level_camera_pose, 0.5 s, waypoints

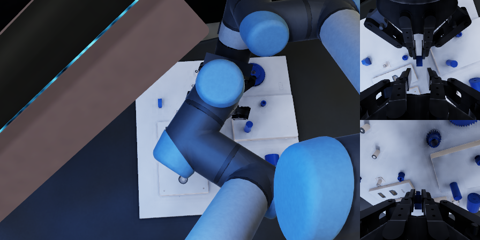R 93 978 390, -15 85 -51, 96 0 -28, 11. L 80 941 347, 6 98 19, 96 0 -28, 27. Camera 1058, 0 94 33, 100 0 0
R523745347485585449596500472011 L520735337506598519596500472027

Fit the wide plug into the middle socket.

R523744347485585449596500472000 L521741339506598520596500472027
